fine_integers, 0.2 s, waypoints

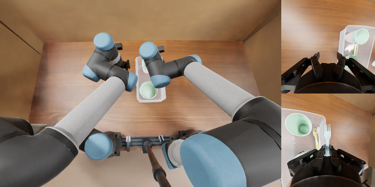R 424 -84 162, 14 -36 -92, -1 -93 36, 13. L 427 170 172, 6 -10 -99, 5 -99 10, 65. Camera 40 55 918, 30 0 -95, -2 -100 0
42419,-8409,16185,27639,176,2004,1323,42671,16992,17205,30394,782,904,6480

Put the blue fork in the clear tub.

43786,-5415,14153,26988,528,2354,0,42212,23689,17603,31407,1051,36,8497
